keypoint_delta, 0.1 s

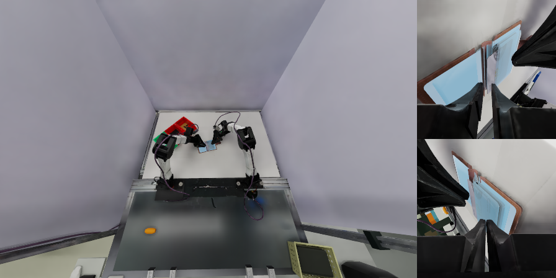R 39 928 518, -79 58 -20, 56 82 14, 0. L -36 929 492, 73 65 19, 63 -76 18, 13. Camera 954, 0 86 51, 100 0 0

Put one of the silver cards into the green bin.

R504520498511517499513515499 L499500500500500499506494501
